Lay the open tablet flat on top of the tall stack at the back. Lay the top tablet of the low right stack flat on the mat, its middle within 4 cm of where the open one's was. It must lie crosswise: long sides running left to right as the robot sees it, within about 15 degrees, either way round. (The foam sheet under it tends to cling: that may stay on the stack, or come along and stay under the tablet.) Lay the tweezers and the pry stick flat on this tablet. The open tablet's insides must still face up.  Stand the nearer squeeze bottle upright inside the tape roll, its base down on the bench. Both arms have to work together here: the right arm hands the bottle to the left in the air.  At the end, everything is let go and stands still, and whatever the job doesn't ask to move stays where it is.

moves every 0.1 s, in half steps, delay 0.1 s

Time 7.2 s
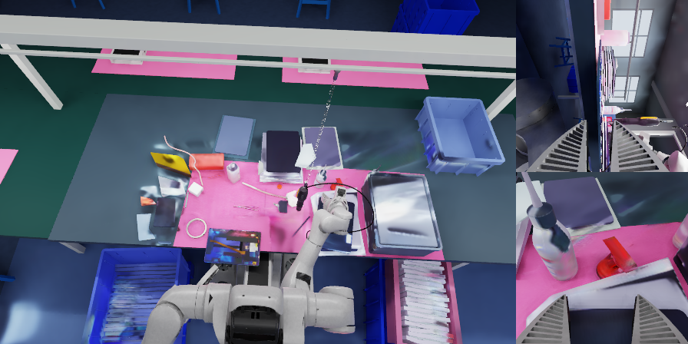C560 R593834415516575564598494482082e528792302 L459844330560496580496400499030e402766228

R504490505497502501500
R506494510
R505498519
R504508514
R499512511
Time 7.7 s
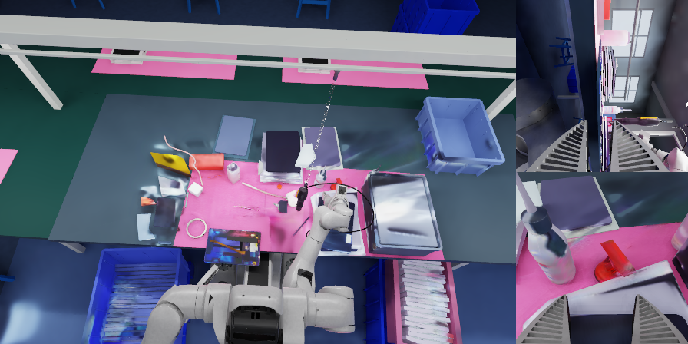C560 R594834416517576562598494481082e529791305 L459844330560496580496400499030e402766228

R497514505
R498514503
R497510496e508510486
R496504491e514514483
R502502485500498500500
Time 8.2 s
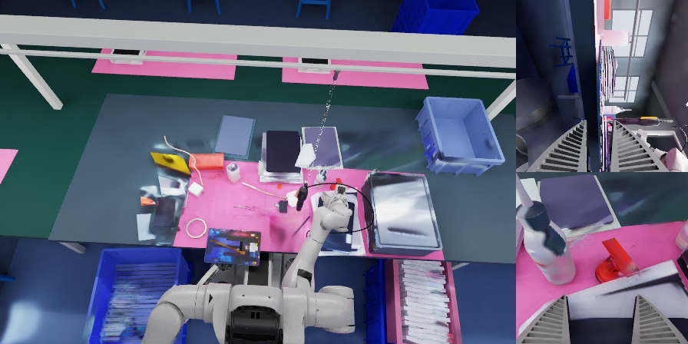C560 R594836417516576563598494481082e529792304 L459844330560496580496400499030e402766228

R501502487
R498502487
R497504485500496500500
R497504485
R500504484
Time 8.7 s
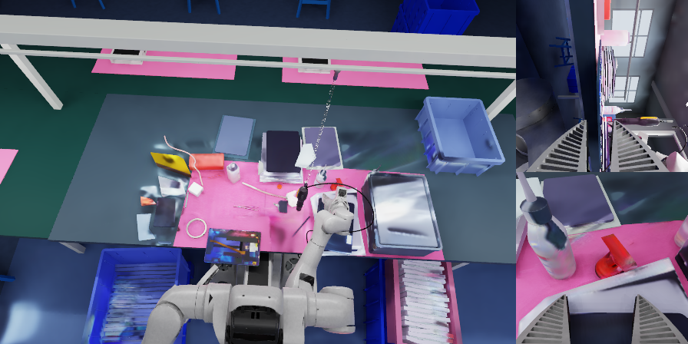C560 R594836415515575564598495483082e531794301 L459844330560496580496400499030e402766228

R500506484498498499500
R501506482
R502506480
R503506479498498499500
R503508479
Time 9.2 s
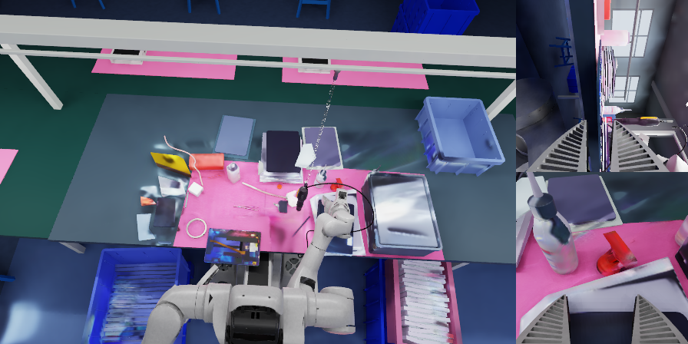C560 R593835412513575565599495486082e532795298 L459844330560496580496400499030e402766228

R505508480
R505508480497500501500
R505508480496498500500
R505508478
R505508478
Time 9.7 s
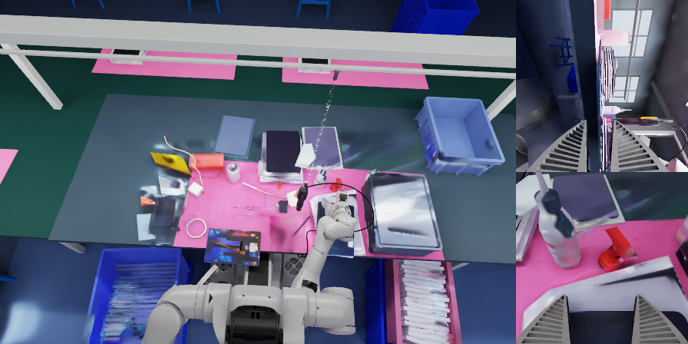C560 R592835410511575565599495489082e534797296 L459844330560496580496400499030e402766228

R505510478498500499500
R505510478
R505510478
R505510478497498501500
R505510478
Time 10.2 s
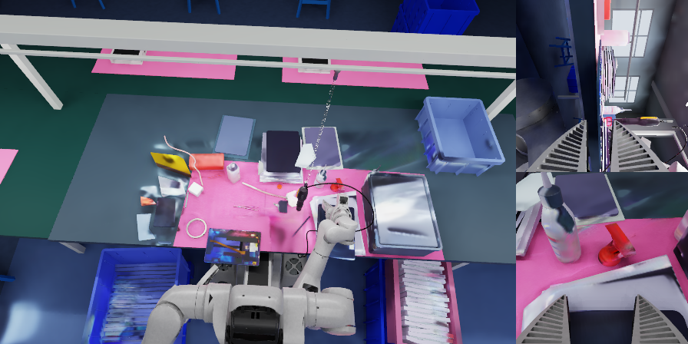C560 R592835407511575565599495490082e534798293 L459844330560496580496400499030e402766228

R505510478
R505510478497500498500
R506510476
R506512476
R505512478498500499500
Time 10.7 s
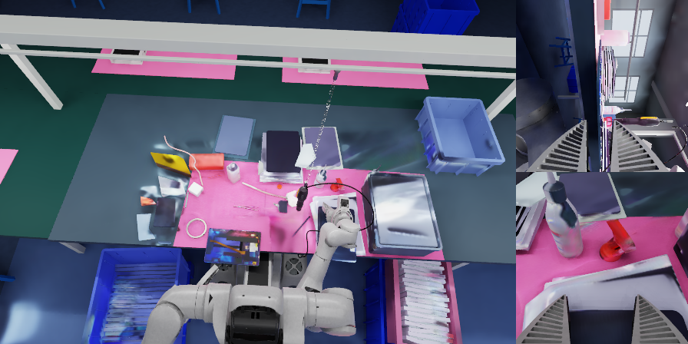C560 R592834403509575566600495492082e536799290 L459844330560496580496400499030e402766228

R505510478
R505512475497498501500
R504512477
R505512478
R505512482
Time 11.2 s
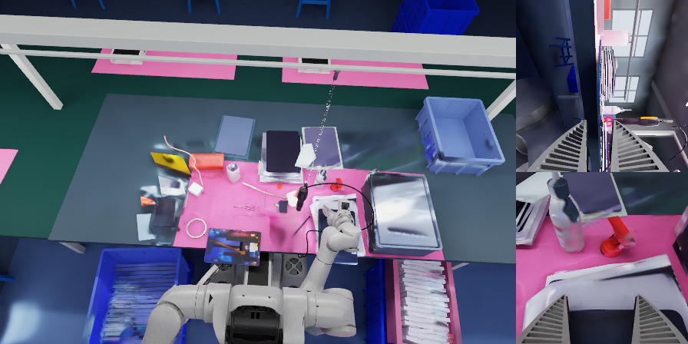C560 R592834401508575566600495494082e537800287 L459844330560496580496400499030e402766228

R505512482496500500500
R505512480e519508483
R505512482
R504512489
R505512491
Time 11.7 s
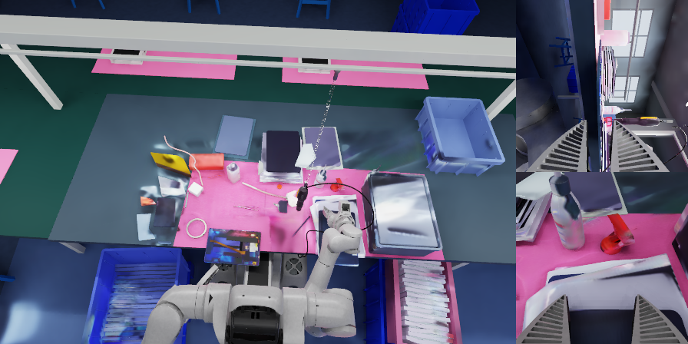C560 R592834399507575566600494495082e539801285 L459844330560496580496400499030e402766228

R504512493
R505512496
R505512496
R503510495
R504510493
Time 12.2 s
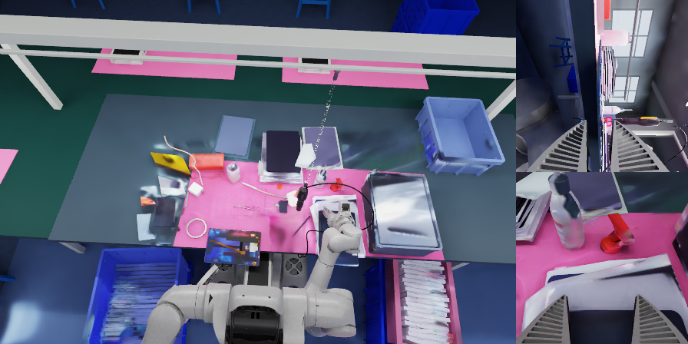C560 R592835399507575566600494495082e542801284 L459844330560496580496400499030e402766228

R504510493
R504510493
R504510493
R504510493
R504510493
R501502494500496500500
R499494493500492500500
R492478489504486500484
R486464488510480499484
R482458479514480503479
R473458474517480507486e519502449
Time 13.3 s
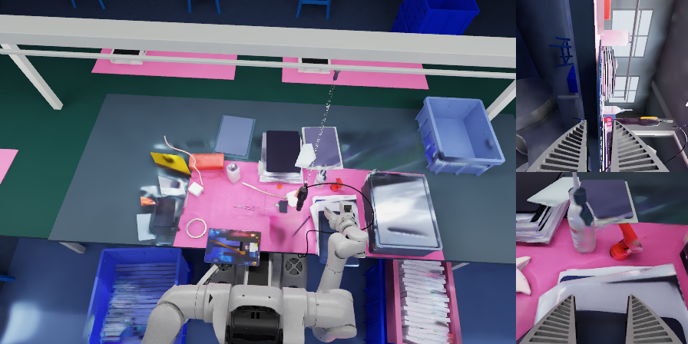C560 R588828397497570571600496508056e549803278 L459844330560496580496400499030e402766228

R474464465515488515487e500500452
R480470457513498521494
R477472455513506530494
R476476452513510535500e461492467
R479478452512512536495
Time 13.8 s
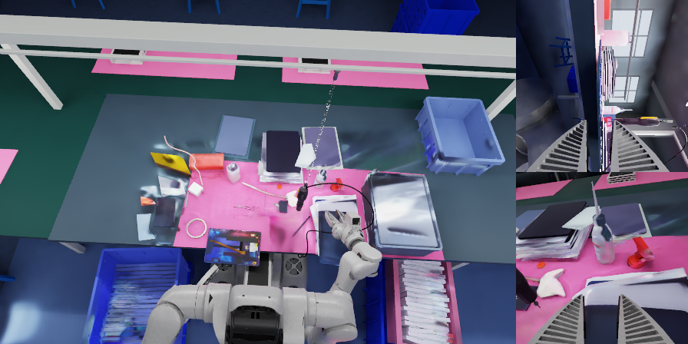C560 R584818388483559579599513511041e546802269 L459844330560496580496400499030e402766228

R484480450510512535500
R478476453512512536500
R480476454512512536500
R486488472506506522495e483492477 Le499502502
R489492471506508522495
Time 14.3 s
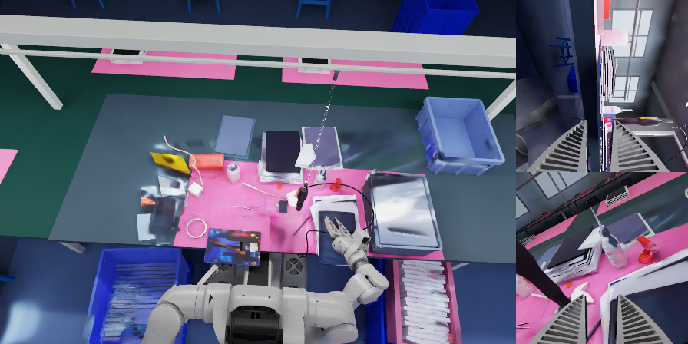C560 R581812377476543587591541505035e535799264 L459844330560496580496400499030e402766228

R490488456508512530500
R484492450511516534500
R490506444508520530500e485446343
R496520429507528532500e489406290
R501526416509534537500e475378291
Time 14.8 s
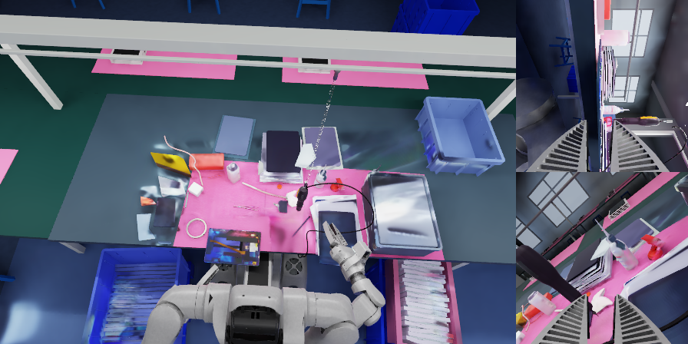C560 R578809369475530592581559503032e530793249 L459844330560496580496400499030e402766228

R509532406508540543500e467358310
R520544399503542540500e466360352
R519552405500534530500
R503534426503528527500
R499526433505526528500e483424456
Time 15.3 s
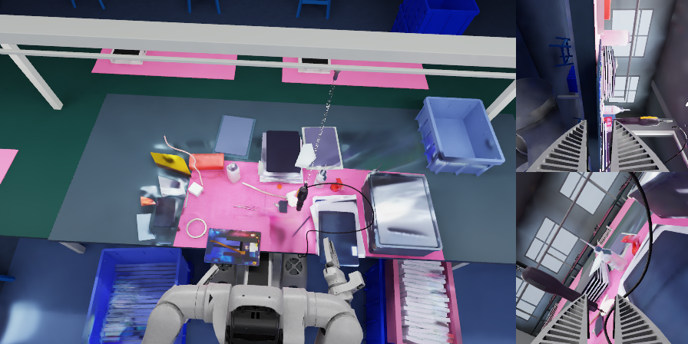C560 R578814351495516599558581490032e523768217 L459844330560496580496400499030e402766228

R499524433508526527500e490434465
R498526435506526526500
R497526436506526526500
R498526442508526527500e490466490
R500532447509526525500e498480492
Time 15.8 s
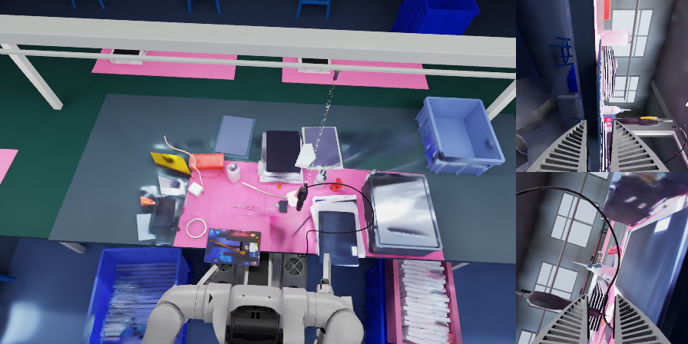C560 R578819335515509598532594487032e518754212 L459844330560496580496400499030e402766228

R498540462511522522500
R499544477510520519500
R499532493509516517500
R500524500508512511500e517518498
R501520503507510508500e525518491
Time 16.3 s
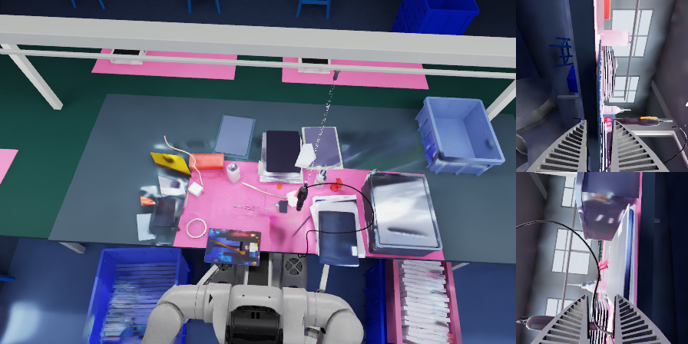C560 R578830327532505594511599491032e517755213 L459844330560496580496400499030e402766228

R499518502504506505500
R498514503504504505500
R500512504504504505500e523514492
R500508504504504505500e531512485
R499508502
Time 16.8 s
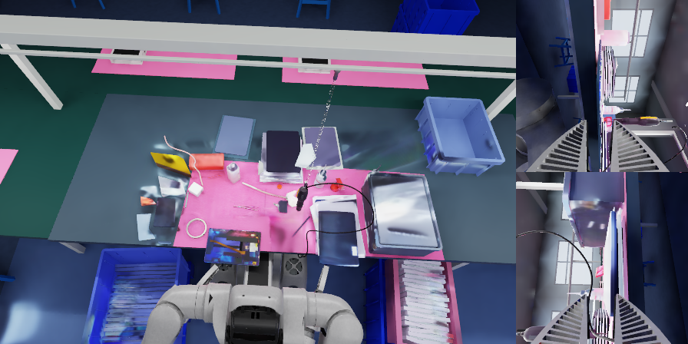C560 R578834327537504593507600493032e521758212 L459844330560496580496400499030e402766228

R499508502503502502500
R498508503504504505500
R500506504503504504500e530510487
R498502503e532506484
hold
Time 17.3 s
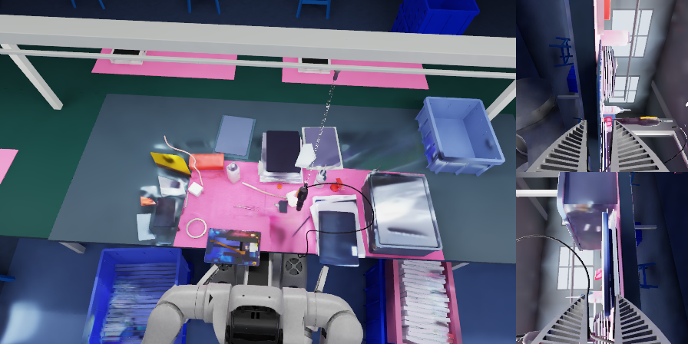C560 R578836327539503592504600495032e525760211 L459844330560496580496400499030e402766228

hold
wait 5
R501500503 L503500504
R503500504 L506500506
R505500507502502501500e524510493 L509498512501500498500
R507500513e532514493 L514496519
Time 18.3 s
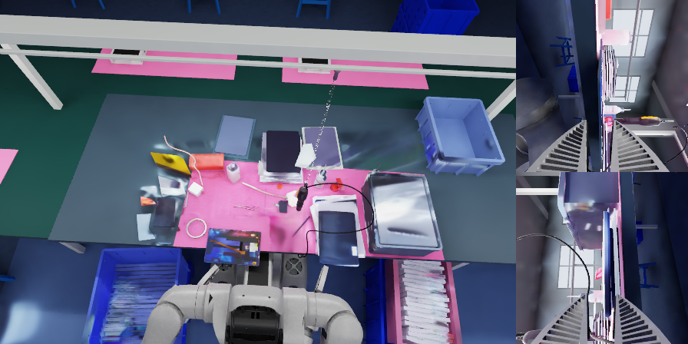C560 R578836327539503592504600496032e527761210 L459844330560497580496400499030e402767229

R508498518 L518498526
R511500522 L523496529
R511500525 L525496533
R514498524e522516501 L525496533
R513498521e525516500 L521496528
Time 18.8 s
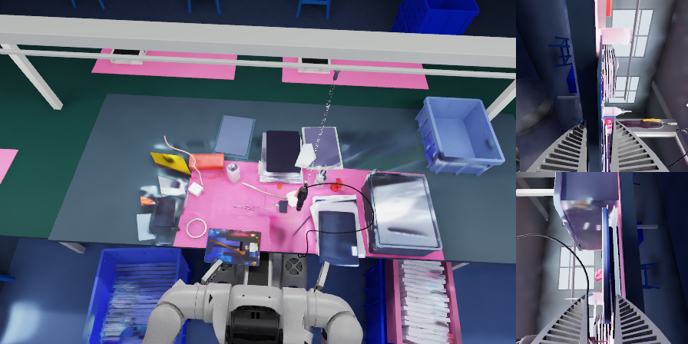C560 R580836332539502592504600496032e531764210 L464844336560496580496400499030e403769230

R508498523 L520496522
R508498518 L511496513501502498478
R507498516 L506494506501502498478
R507498508501502498487 L503496502499500497485
R506498506501502498487 L502494501499500497491
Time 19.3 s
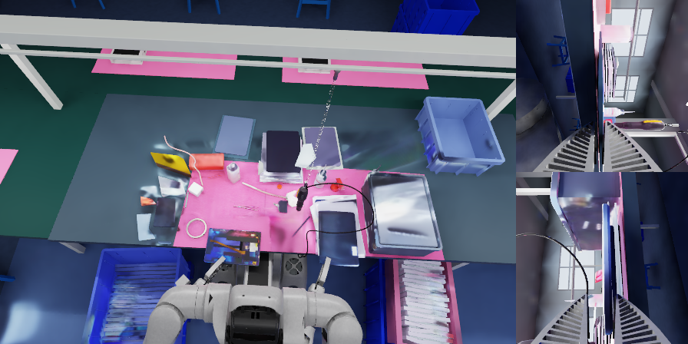C560 R582836336539502592504600496028e535766210 L467844340560496580495400498009e404771231

R503500502501500498477e514506499 L502494501500500500491
R502502501501500498483e516506500 L503492499500500500491
R499502502503500499491 L503482499
R499502502503500499491 L500472500
R501502503503500499491 L500468500
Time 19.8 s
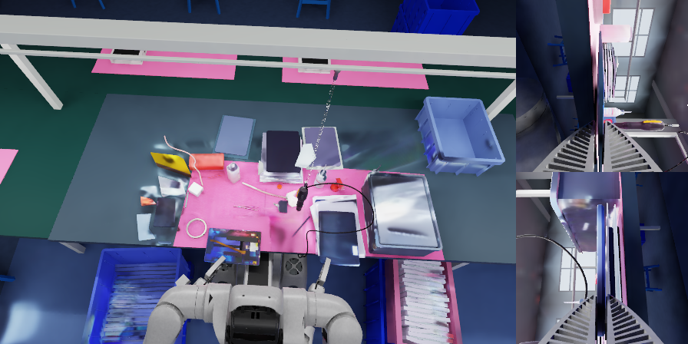C560 R582837336540501592505600497011e536768210 L467842340560496580496400499009e404770230

R501502503 L504472497
L504474497
L503478499
R500500500 L503482499
L503488499
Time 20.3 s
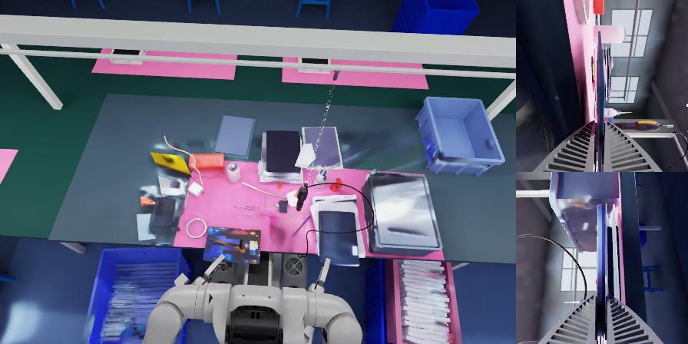C560 R582838337540500592505600498011e536769211 L467837340560496580496400499009e403766227

L501488498
L500484500
L502482501
L503484499
L503488499
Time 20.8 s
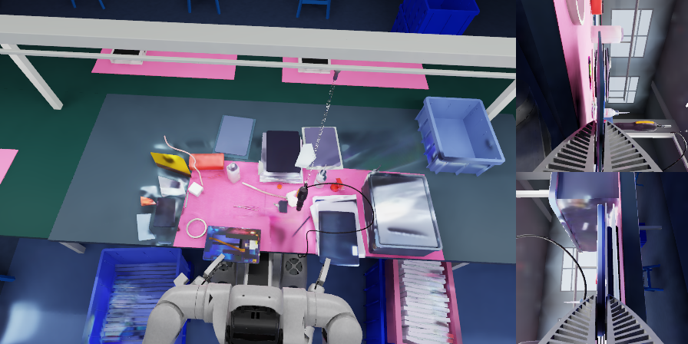C560 R582838337540500592505600498011e536769211 L467835340560496580496400499009e403765226

L503492499
L503494499
L502494501
L502494501
L500494500
L500496500
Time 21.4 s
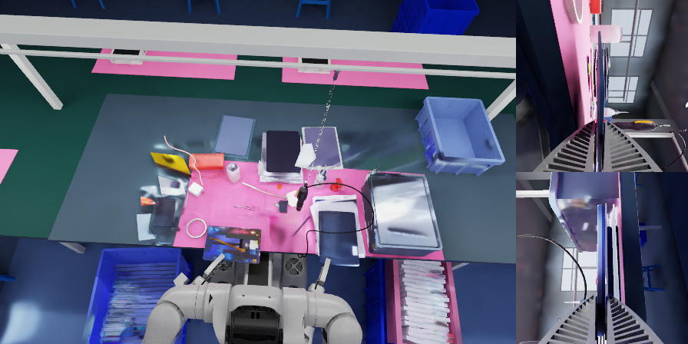C560 R582838337540500592505600498011e536769211 L467834340560496580495400499009e403764226

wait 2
R502500505
R501500510
R499498518500498500491
R499498522498496499491
R499498527
R499496527
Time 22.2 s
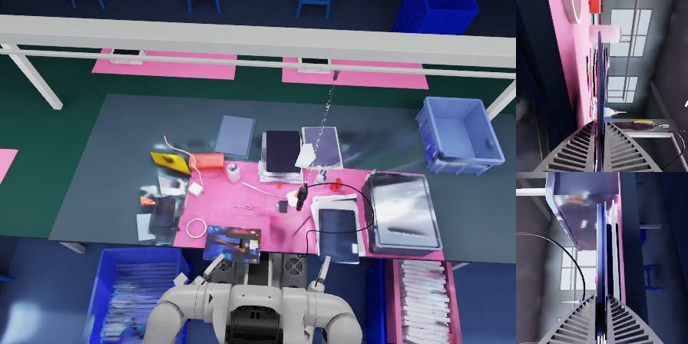C560 R583838340539501592504600497011e537770212 L467834340560496580495400499009e403764226

R498496524501496498491
R497496521
R497492514
R496488507502498497491
R497482501
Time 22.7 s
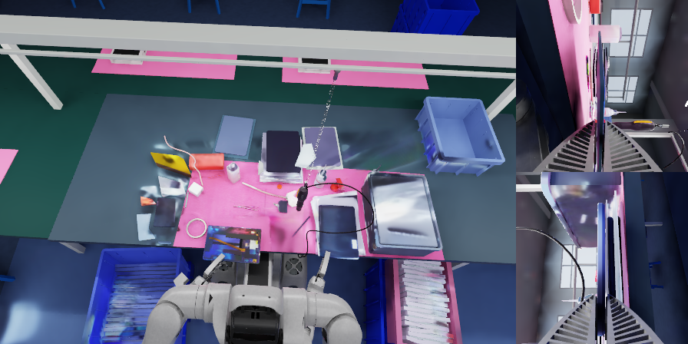C560 R583837344538500593505600498011e538772213 L467834340560496580495400499009e403764226

R497480498
R497482496
R497488496
R495492497
R495496497
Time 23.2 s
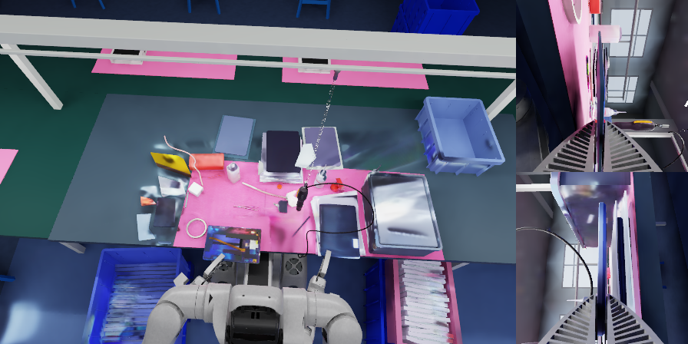C560 R583834344538499593506600499011e538771212 L467834340560496580495400499009e403764226

R494498499
R496498500
R496498500
R496498500
R496498500
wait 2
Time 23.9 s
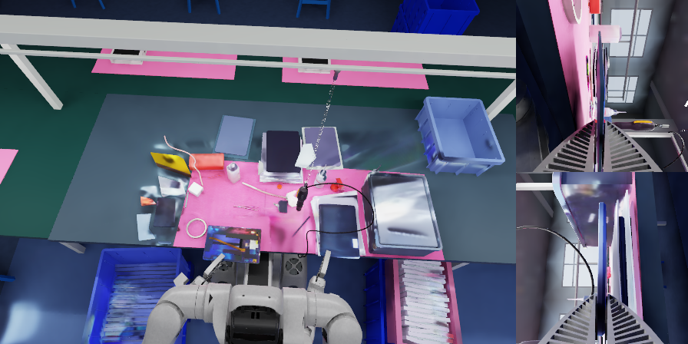C560 R582833344537499593506600499011e538770211 L467834340560496580495400499009e403764225

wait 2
R499500493 L500490504
R497500485 L500480509
R494498469 L502460517
R493500455502502501490 L502444524
R495504468 L502462513
R494504462 L505468519
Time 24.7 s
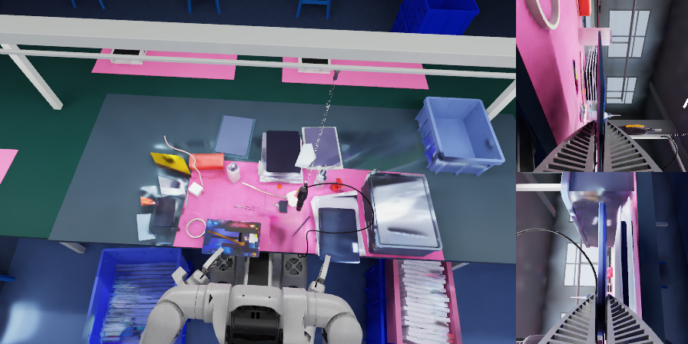C560 R581832338537498593507600499011e537767209 L466824344560495580495400498009e402761224

R491500447 L507458536
R496504454 L507462529
R495504451499504502490 L514476533
R491500438 L517482551
R491504426 L521478565
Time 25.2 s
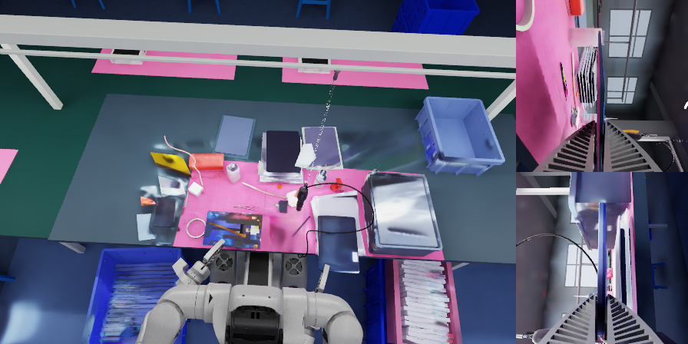C560 R579832327538497592508600500011e536762206 L468817353560496580495400499009e401760224

R491504426498504503490 L525484566
R490502428 L526486567
R490502428 L524486571
R491502426499504502490 L523484570
R491502426 L523484570
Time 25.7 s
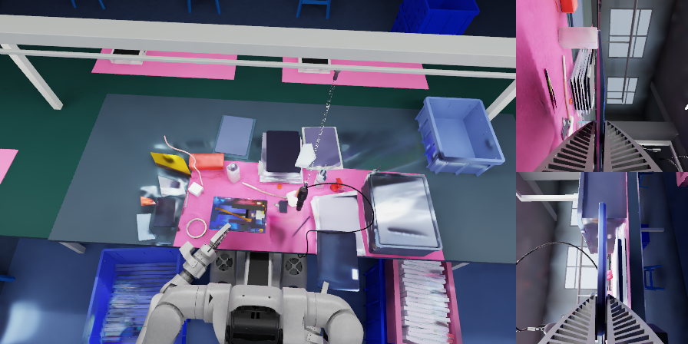C560 R576831309539498592507600499011e535754203 L474814369560497580495400500009e401770232

R487492438 L522484572
R482482446499498502490 L520486575
R473462462496492503490 L517488572
R467446477495486502490 L515488568
R476458486497488501490 L508490548
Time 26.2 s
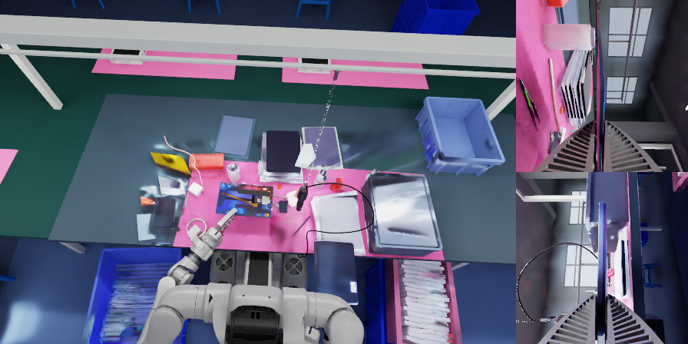C560 R570825297536499593507600498011e535745199 L481811385561496579495400499009e402780243

R474462497496486500490 L510492547
R460452510496478500490 L518496554
R469460506497482501490 L511494545
R468480512497478501490 L516494550500496500491
R460488526497470498490 L527500559497494501491
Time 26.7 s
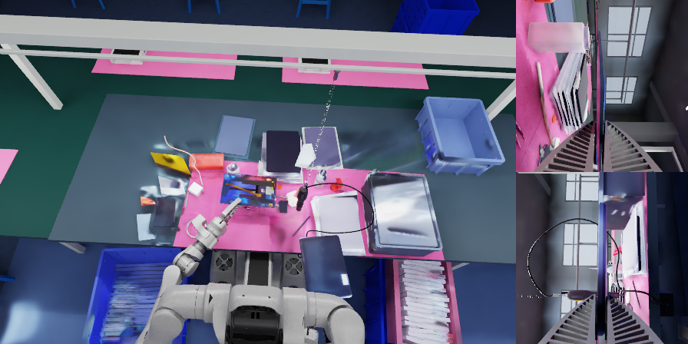C560 R561814299519502598507600496011e549733194 L486810397561497579495400499009e405787253

R453500538497464498490 L534496562499492502491
R452512542498460499490 L536500563501490503491
R449514547500460500490e599528516 L537500564499490502491
R448514549499460502490e602532523 L535500565499490502491
R449516550499460502490 L536498563499490502491
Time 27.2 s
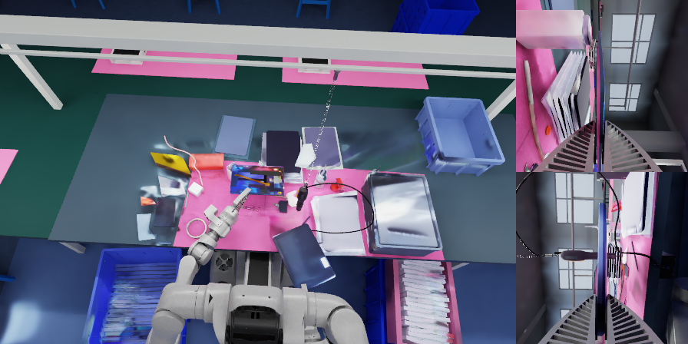C560 R549817309489505599509599496011e570736195 L496810409556499583496400501009e413794262

R448516549500460500490 L538500563499490502491
R446514548500460500490 L538498563499490502491
R446512548500460500490 L537498564497490501491
R446514548499460502490e588540563 L537498564497490501491
R449514550499460502490e585544573 L538498563499490502491
